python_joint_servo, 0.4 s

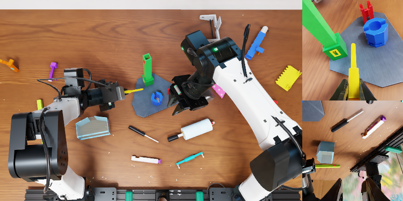R joints 28 104 96 -85 -33 90, 250 -25 215, -28 47 -84, -90 -44 5, 23. L joints 3 103 43 1 57 73, 352 133 78, 34 -81 -48, -93 -21 -31, 10. Camera 29 36 909, 33 0 -94, 0 -100 0
right.servo_j([0.487, 1.812, 1.683, -1.489, -0.574, 1.572])
right.gripper.move(0.023)
left.servo_j([0.058, 1.806, 0.759, 0.011, 0.987, 1.282])
left.gripper.move(0.010)

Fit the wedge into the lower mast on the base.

right.servo_j([0.488, 1.813, 1.682, -1.490, -0.572, 1.585])
left.servo_j([0.132, 2.026, 0.801, 0.201, 1.135, 1.037])
left.gripper.move(0.000)
